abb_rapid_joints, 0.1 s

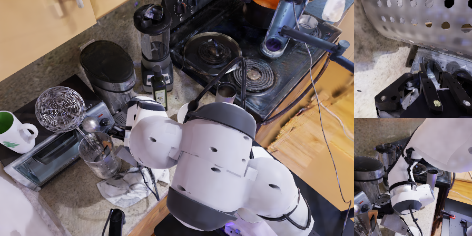R joints 69 26 -52 -140 163 146 -66, 567 131 81, 79 25 -56, 50 28 82, 24. Camera 65 303 1013, 34 -37 -86, -73 -68 1
MoveAbsJ [69.2,25.9,-52.5,-139.9,162.9,145.9,-65.6], vmax, fine, tool0;
g_MoveTo 23.7;

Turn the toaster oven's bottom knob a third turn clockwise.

MoveAbsJ [69.2,26.0,-52.5,-139.9,162.9,145.9,-65.5], vmax, fine, tool0;
g_MoveTo 23.8;
